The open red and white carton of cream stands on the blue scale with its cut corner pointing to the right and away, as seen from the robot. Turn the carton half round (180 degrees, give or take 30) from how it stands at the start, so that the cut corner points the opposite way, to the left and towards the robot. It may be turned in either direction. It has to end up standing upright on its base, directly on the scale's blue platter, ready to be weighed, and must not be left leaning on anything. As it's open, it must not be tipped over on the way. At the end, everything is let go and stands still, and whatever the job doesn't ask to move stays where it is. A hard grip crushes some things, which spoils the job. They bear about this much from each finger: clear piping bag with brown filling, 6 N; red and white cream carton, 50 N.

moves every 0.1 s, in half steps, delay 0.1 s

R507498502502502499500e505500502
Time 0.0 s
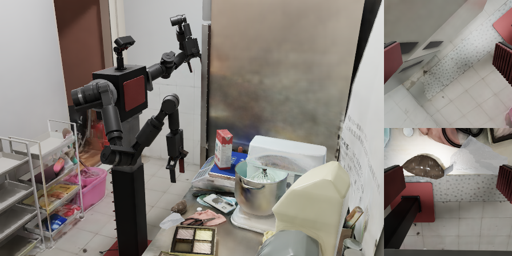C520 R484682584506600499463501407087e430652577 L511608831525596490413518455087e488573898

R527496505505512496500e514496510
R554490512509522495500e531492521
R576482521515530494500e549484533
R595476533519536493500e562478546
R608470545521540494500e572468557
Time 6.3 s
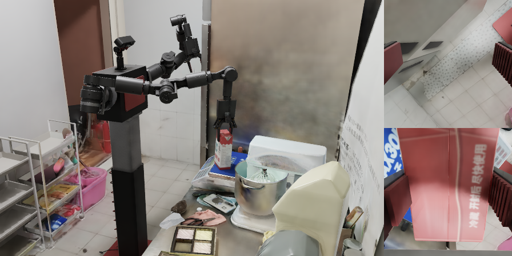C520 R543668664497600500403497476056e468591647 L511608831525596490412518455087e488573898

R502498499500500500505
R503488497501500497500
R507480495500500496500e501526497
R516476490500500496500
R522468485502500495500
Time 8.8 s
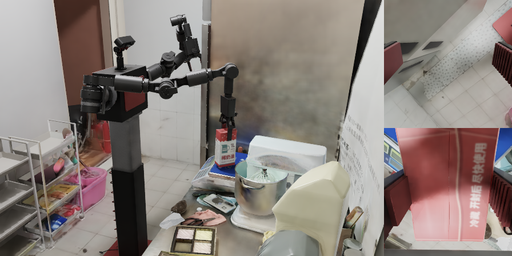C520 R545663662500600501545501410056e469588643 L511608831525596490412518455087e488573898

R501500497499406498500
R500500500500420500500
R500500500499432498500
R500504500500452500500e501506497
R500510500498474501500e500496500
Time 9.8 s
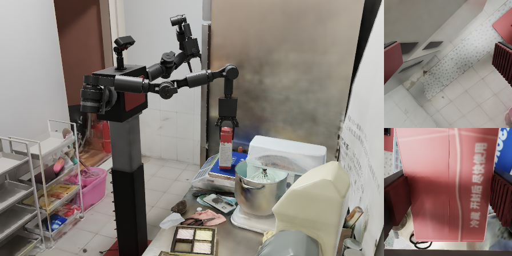C520 R545665662500600501600500491056e469589642 L511608831525596490412518455087e488573898

R500504500498466501500
R500504496498464501500
R499504498500464500500e500496504
R500502500500482500500e501504502
R500502500
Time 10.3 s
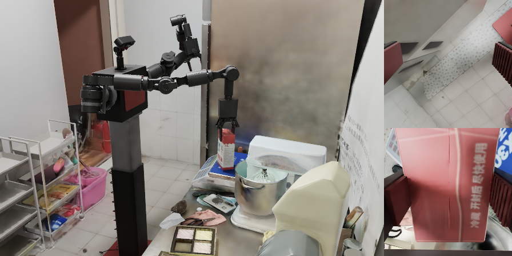C520 R545666662500600501597500523056e469586642 L511608831525596490412518455087e488573898

R500504500
R500506500
R500506500
hold
R498504501
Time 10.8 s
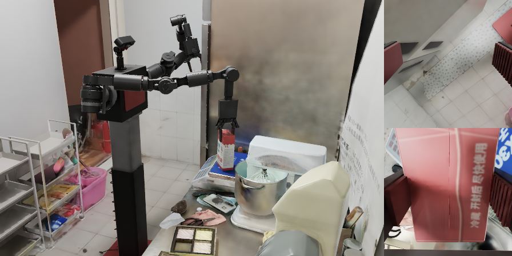C520 R545667662499600501597500524056e469586642 L511608831525596490412518455087e488573898

R500504500
R500506500
R500506500
R499504498
hold
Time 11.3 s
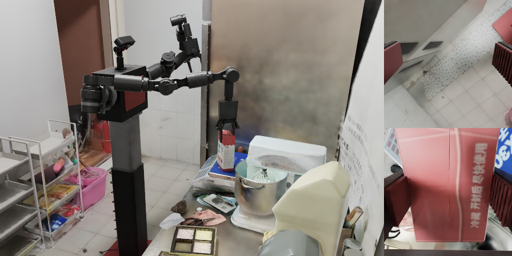C520 R545668661500600501597500524056e469588641 L511608831525596490412518455087e488573898

hold
hold
hold
R498502501500500500530
R498500501500500500530
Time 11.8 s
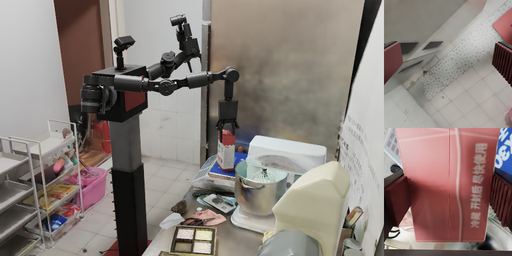C520 R545668662500600501597500524059e469588641 L511608831525596490412518455087e488573898

R500498500500500500523e500492500
R500498500500500500507e499492503
R502480499
R502464499
R503440501501500497500e499482498
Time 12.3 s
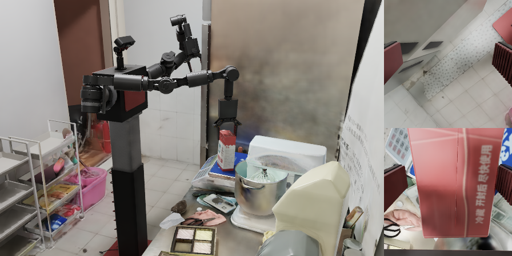C520 R545665662500600501597500524084e469586641 L511608831525596490412518455087e488573898

R504426500502500495500e500486494
R497418499e498478488
R484416497
R478424491498500501500
R471436491499500503500
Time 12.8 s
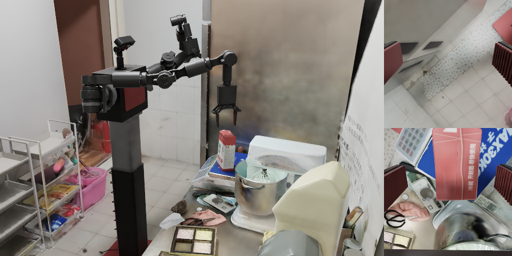C520 R543646661502600502597498524084e468578641 L511608831525596490412518455087e488573898

R483466495
R497492499e499490496
hold
R500498496
hold
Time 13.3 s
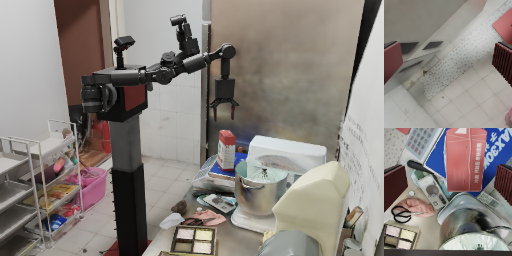C520 R540640661501600501597499524084e467575640 L511608831525596490412518455087e488573898

hold
hold
hold
hold
hold
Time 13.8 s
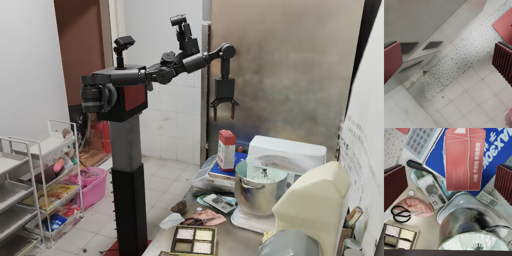C520 R541640661501600501597499524084e467575640 L511608831525596490412518455087e488573898

hold
hold
hold
hold
hold
